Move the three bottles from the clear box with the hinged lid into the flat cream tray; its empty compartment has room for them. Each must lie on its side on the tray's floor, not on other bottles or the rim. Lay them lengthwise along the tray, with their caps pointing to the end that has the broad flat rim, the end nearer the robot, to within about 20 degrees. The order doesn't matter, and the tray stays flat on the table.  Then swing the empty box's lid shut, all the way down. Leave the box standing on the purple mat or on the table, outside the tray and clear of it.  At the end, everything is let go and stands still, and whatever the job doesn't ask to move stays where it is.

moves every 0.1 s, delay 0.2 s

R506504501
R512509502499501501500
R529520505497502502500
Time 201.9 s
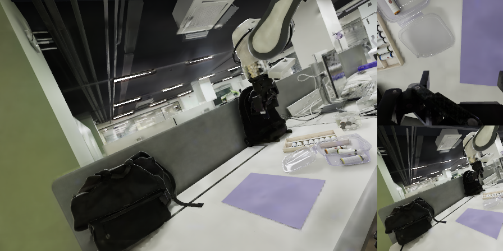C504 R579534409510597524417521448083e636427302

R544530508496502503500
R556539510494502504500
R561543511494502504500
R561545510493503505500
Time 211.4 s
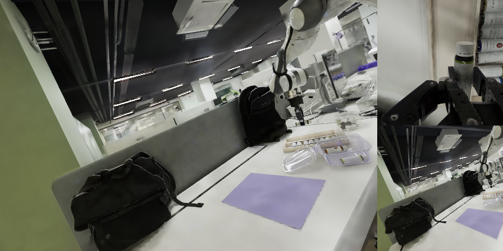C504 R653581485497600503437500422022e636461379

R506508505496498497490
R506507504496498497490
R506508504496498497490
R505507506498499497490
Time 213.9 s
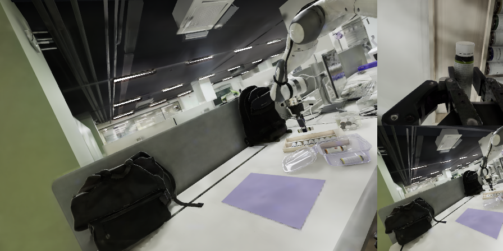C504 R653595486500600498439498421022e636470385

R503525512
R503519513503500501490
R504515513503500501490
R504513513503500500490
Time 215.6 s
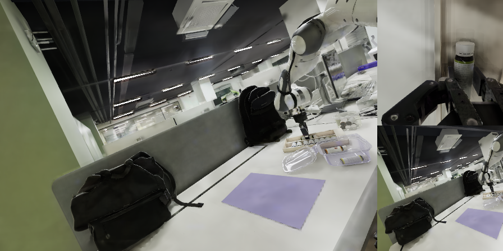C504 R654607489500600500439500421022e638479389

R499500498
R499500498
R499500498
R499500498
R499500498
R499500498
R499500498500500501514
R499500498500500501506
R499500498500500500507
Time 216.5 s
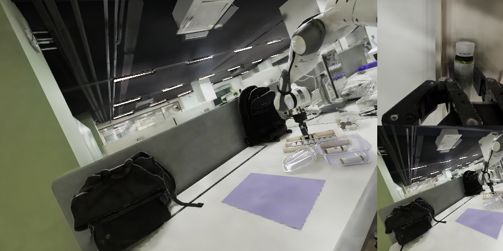C504 R654607489500600500439500421022e638479389

R500499498
R500499498
R500499498
R500499498
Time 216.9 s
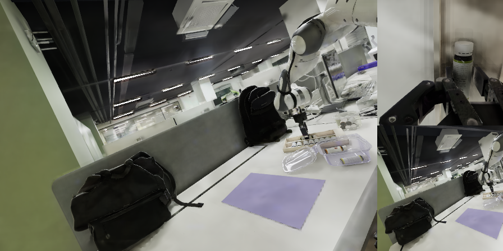C504 R654607489500600500439500421028e638479389

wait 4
R500498499
R500491498
R500485497
R498470488498499501500
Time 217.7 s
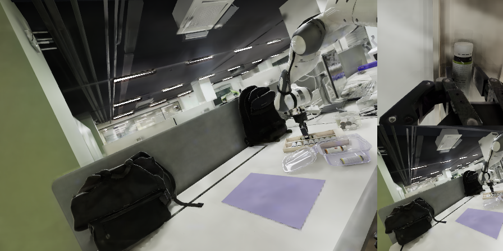C504 R654608489500600500439500421028e638479389

R496458479497499501500
R491451460494497503500
R487449443491496504500
R481454424488495506500
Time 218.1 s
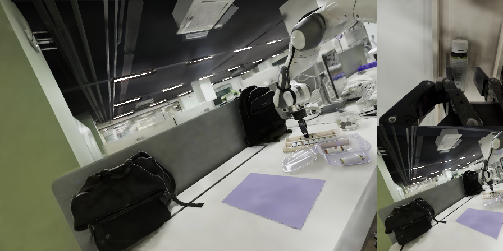C504 R654601487499600501439500421028e638473386

R478461411486494507500
R476469404486493508500
R476474402486493508500
R477478404486493508500
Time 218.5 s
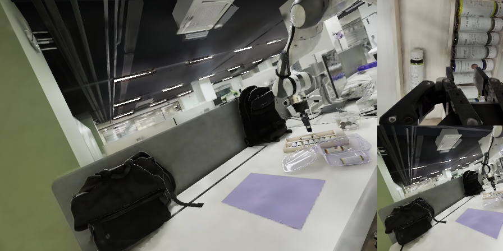C504 R650590472495600492443491419028e637460378

R477480406486493509500
R478483410487493509500
R479486414488494509500
R481489422489495509500
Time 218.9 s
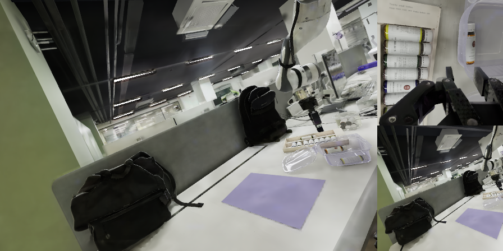C504 R643584441489596475451473417028e637446365

R482491429490496508500
R486492443492497507500
R488493455494497506500
R492492470496498505500
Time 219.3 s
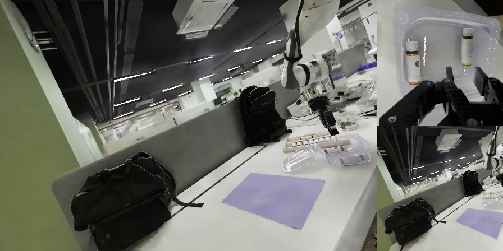C504 R638583419484592464458460418028e637440357

R494492481497499504500
R496491491498500502500
R498491498
R499491502
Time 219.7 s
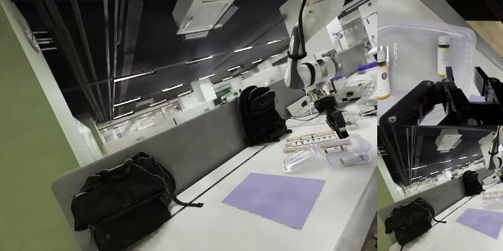C504 R636584406482589458463454419028e637437353

R499491503
R499491503
R499491503
R500491503
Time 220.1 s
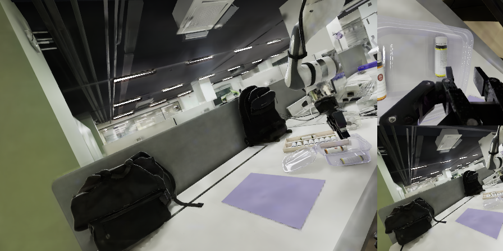C504 R635584405481589458463454420028e637437352

R500493504
R500496504
R500499504
R500502503
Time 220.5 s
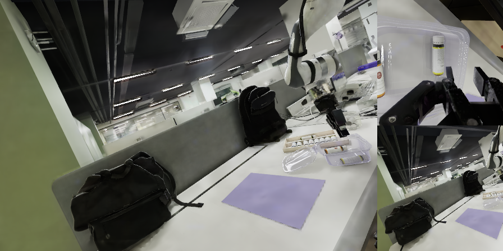C504 R635581405481588458463453420028e637436351

R500502502
R500503502
R500503501
R500503501
R500503501
R500503501
R500503501
R500503501
R500503501
R500502501
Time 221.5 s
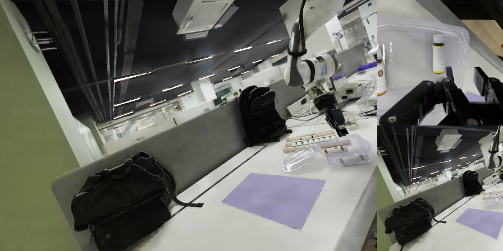C504 R635581406480588458463453420028e637436351

hold
hold
hold
hold
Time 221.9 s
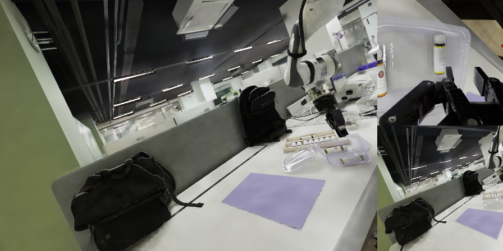C504 R635582406480588457463453420028e637437352

R500505498
R500510496
R499524493
R499538491
R499548490
R499552489
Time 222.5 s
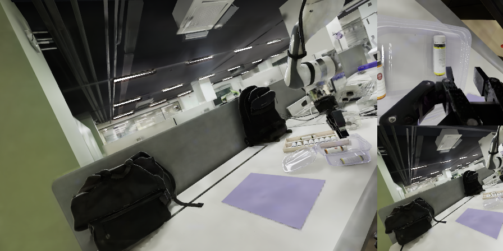C504 R635583405480588456463452421028e637437353

R499547490
R500540492
R501529495503499501500
R501521498503499501500
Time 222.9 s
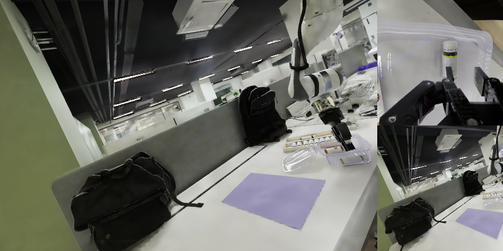C504 R634598403480587456461451422028e638443362

R502514500503498501500
R502509501503498501500
R502506501503498501500
R502505502503498501500
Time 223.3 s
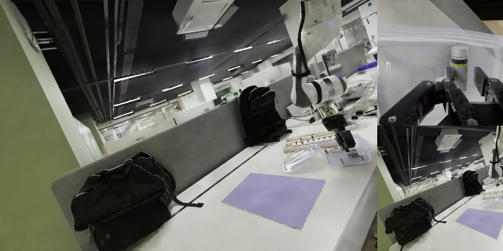C504 R634604401480587456460451422028e638446366

R502504501503498501500
R502504501503498501500
R502504501503498501500
R502504501503498501500
R502503500
R501502499
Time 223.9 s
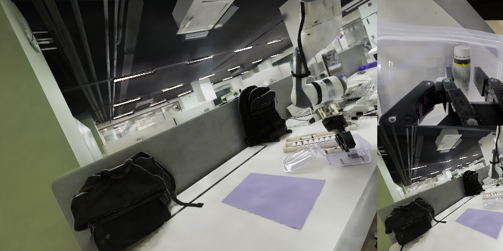C504 R634605402480588456461452421028e638447366

R501500498
R501500498
R501500498
hold
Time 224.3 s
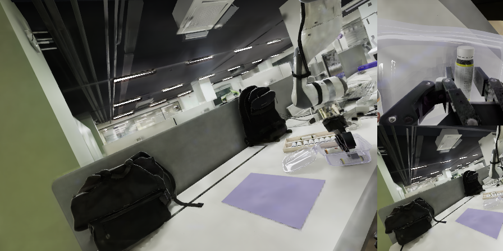C504 R634605402480588457462453420028e638447367

hold
hold
R500498499
R500498499
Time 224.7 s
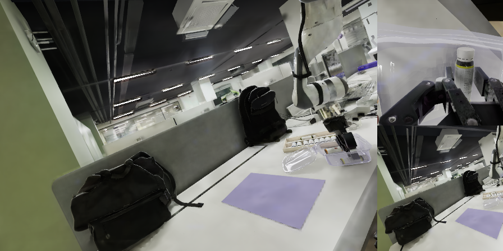C504 R634606402480588458462453420028e638447367

R500498499
R500498499500500500471
R500498499500500500471
R500498499500500500473
R500498500500500500478
R500498500500500500478
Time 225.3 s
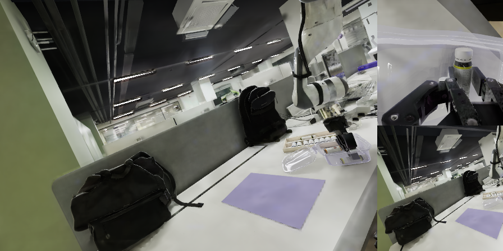C504 R634606402480588458462453420022e638447367

R500498500500500500478
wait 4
R501491501
R501485503
R503467506
R505451508
R507442516499500499490
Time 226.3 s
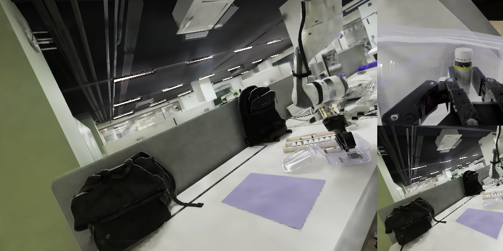C504 R634604403480589458462454420022e638446365

R510439524500501498490
R512448539502502495490
R513460550503503493490
R512477566505504492490
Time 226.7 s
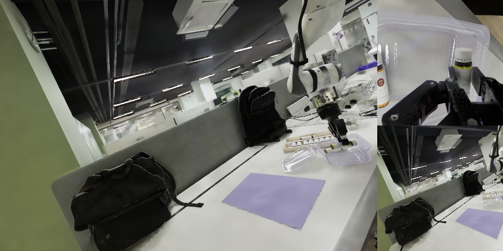C504 R634591407478589460463454419022e638440358

R511491578506505491490
R510502588506505490490
R508511595507506489490
R508518601508506488490
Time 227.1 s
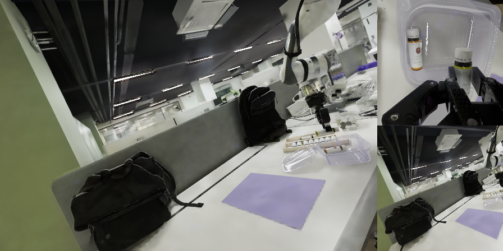C504 R636579423479593470457464417022e638438354

R508522604508506487490
R509522604508506487490
R509521605509507487490
R510520599509506488490
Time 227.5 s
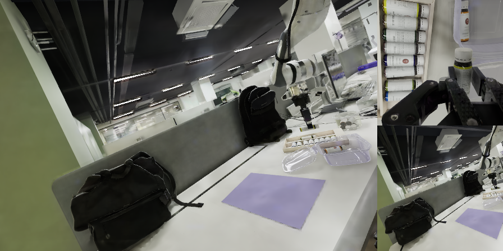C504 R636577452485598484449478417022e637445364

R510519593508506489490
R509519579506505490490
R509518568505505490490
R508518551503503491490
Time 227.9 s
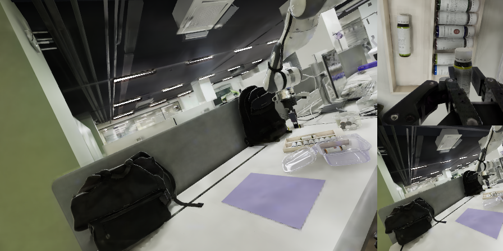C504 R636578477491599495443491419022e635456375

R507517538501503492490
R505515524500502493490
R505514515499501494490
R505513509498501494490
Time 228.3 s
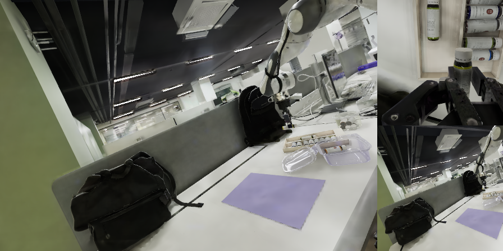C504 R637580491494600501440498420022e635464381

R505512507498501494490
R505513507498501494490
R505513507497501494490
R503512507498500495490
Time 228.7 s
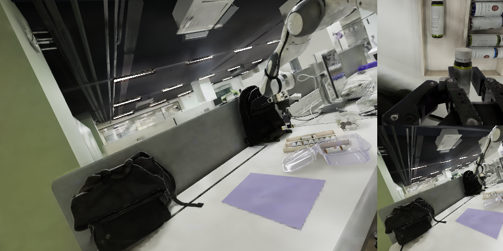C504 R637580492495600502439499420022e634465382

R501508507499500497490
R501503507
R501497504
R502494502
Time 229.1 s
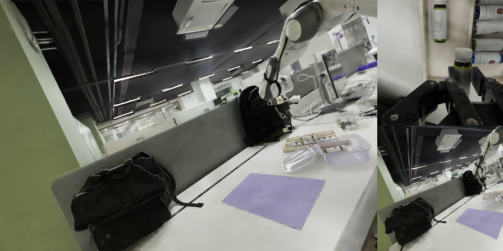C504 R638584493500600500439500421022e633469384

R501494499
R500496498
R500498496
R499499496
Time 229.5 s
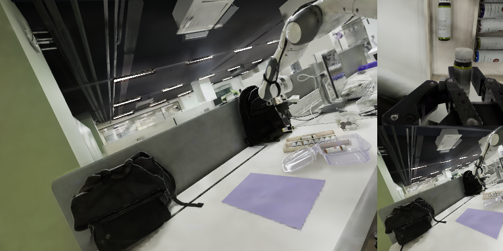C504 R638584495500600500439500421022e633470385

R499499496
R499499496
R499499496
R499499496
R499499496
R499499496
R499498497
R499498498
hold
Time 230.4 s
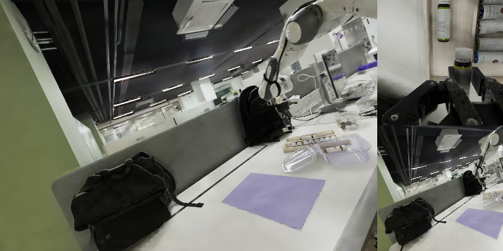C504 R638584494500600500439500421022e633470385

hold
hold
R500502502
R500502502
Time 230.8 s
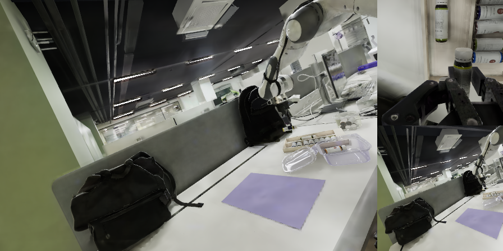C504 R638583493500600500439500421022e633469384

R500501502
R500501503
R501501503
R500507503
R500512503
R500526503
R500539504
R500547506
R500550507500501500490
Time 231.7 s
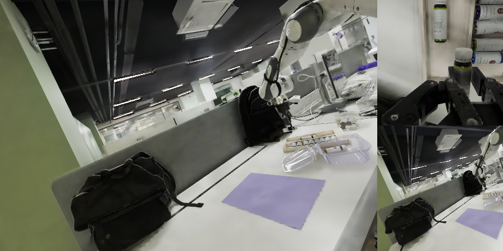C504 R638585493500600500439500421022e633470385

R500545508
R500537510
R500527513
R500520514
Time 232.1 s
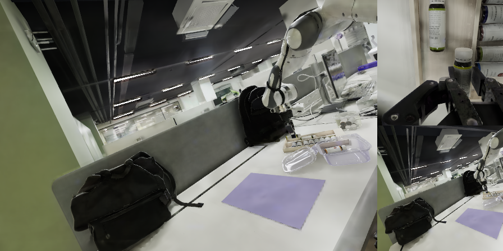C504 R638598491500600499439499421022e633475387

R500515513
R500513512
R500511512
R500510511
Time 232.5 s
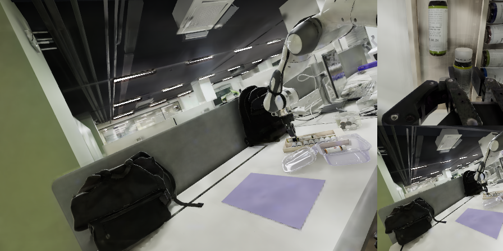C504 R638603492500600499439499421022e633479389

R499509510
R499509510
R499508510
R499508509
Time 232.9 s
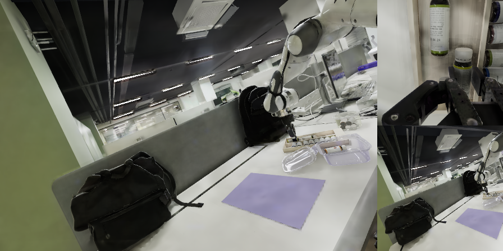C504 R638604492500600499439499421022e633479389

R499506507
R500502504
R500498502
hold
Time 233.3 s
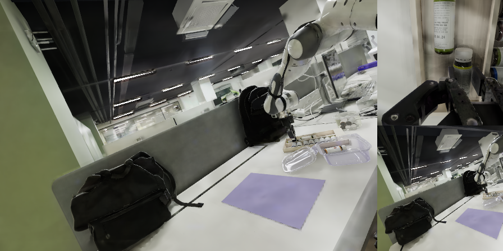C504 R637606494500600500439500421022e633483390

hold
hold
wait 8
R500499499500500500514
R500499499500500500507
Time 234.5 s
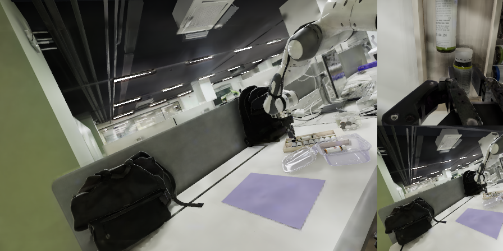C504 R637606495500600500438500421022e633483390

R500499499500500500507
hold
R500499498
R500500498
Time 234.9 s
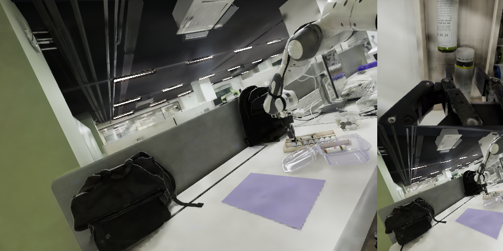C504 R638606495500600500438500421029e633483390

R500500498
R500500498
R500500498
R500500498
R500500498
R500500498
R500493497
R500486496
R500471487501499499500
R500458478502499498500
R501451460505497496500
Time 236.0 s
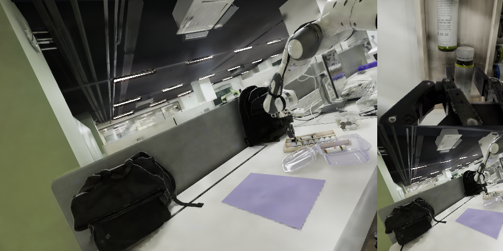C504 R637604495500600500438500421028e633481389

R501449445508496494500
R502456425511493492500
R504463408513492490500
R505470398515492489500
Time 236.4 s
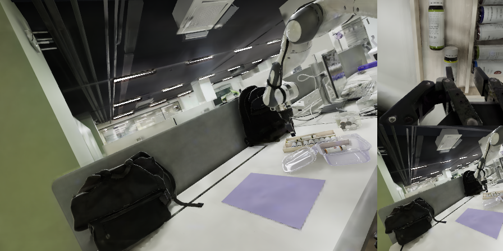C504 R637594490500600504439503421028e633469384

R504475394515492488500
R502480396516493489500
R499483408515493491500
R495486432512495495500
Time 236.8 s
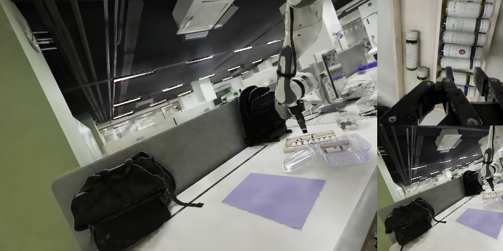C504 R640585467510598518446520418028e630448367

R493490447510495497500
R493491468508496498500
R496492466509495496500
R496494467509495496500
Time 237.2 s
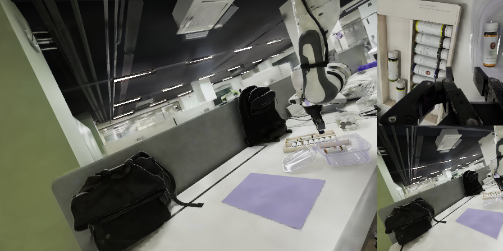C504 R642583440518594530453535419028e623437351

R498495467510495495500e450507485
R499497475509495495500
R501497488508496495500
R504495502506498495500
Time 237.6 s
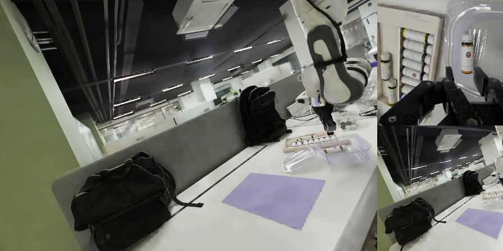C504 R640583427518592536456540420028e614436346

R506493511506499496500
R506491516505499497500
R505491516505499498500
R504491516505499498500
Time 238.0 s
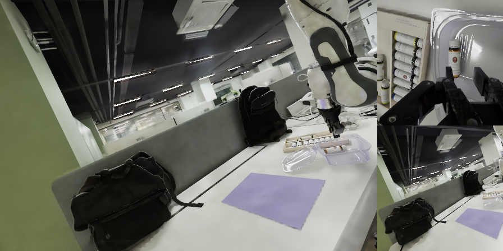C504 R640584422520591538458542420028e608438344

R504491516505499498500
R504492514504499497500
R503494512503498497500
R501497508502498497500
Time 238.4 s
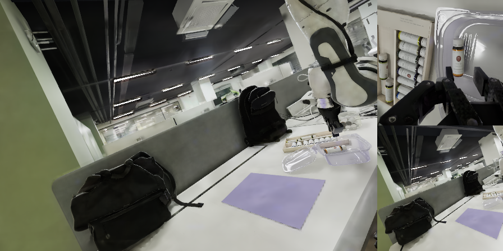C504 R641583423519590539458544421028e608438344

R501499505
hold
hold
hold
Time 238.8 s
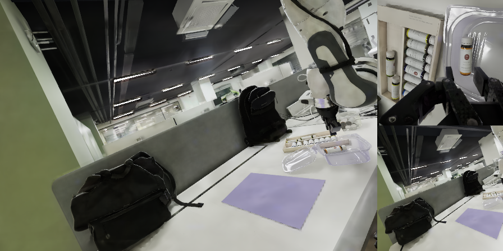C504 R641582426521588542460547421028e605439345

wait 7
R499505501
R499510503
R499524507500498501500
R500537512500497501500
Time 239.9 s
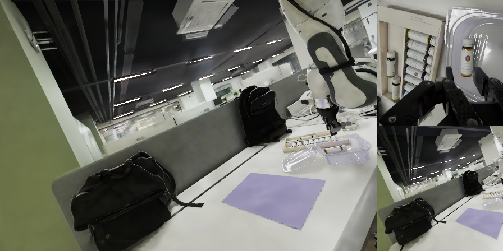C504 R641582426522588542461548421028e604440346

R504547513
R507554512499498498500
R506553509498500498500
R504550506
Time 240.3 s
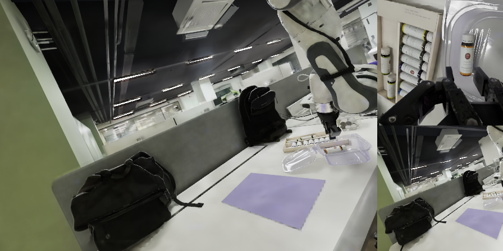C504 R640587428518588544461547421028e604444353

R501542504
R500534503
R500526501
R500520500e500515514
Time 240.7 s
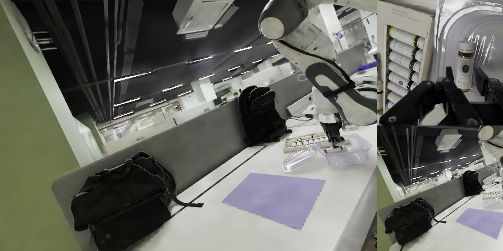C504 R642600430519588543464547420028e598457364

R499515499e503510510
R499512498
R499509498
R500508498
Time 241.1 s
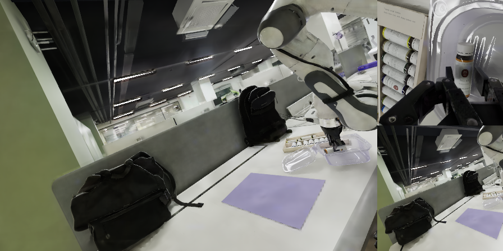C504 R642603431520588543463548420028e596461367

R499508497
R499507498
R500506498
R501504499
